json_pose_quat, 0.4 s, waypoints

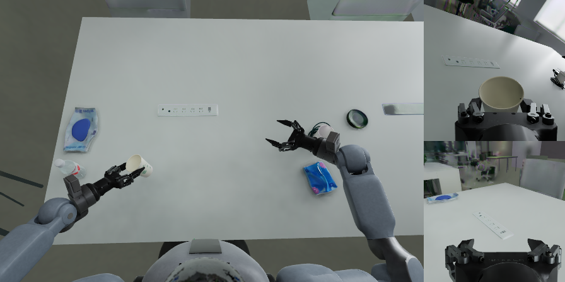R 511 -265 205, 51 77 -38, 83 -56 -1, 92. L 379 256 170, 61 -66 -43, -48 -74 46, 66. Camera 146 -2 1090, 34 -3 -94, -1 -100 3
{"right": {"position": [0.511, -0.265, 0.205], "rotation": [0.266, -0.736, -0.388, -0.487], "gripper": 0.092}, "left": {"position": [0.379, 0.256, 0.170], "rotation": [0.337, 0.836, -0.120, 0.415], "gripper": 0.066}}

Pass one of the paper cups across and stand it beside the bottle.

{"right": {"position": [0.530, -0.417, 0.200], "rotation": [0.215, -0.788, -0.375, -0.438], "gripper": 0.095}, "left": {"position": [0.326, 0.395, 0.149], "rotation": [0.237, 0.848, -0.168, 0.444], "gripper": 0.064}}
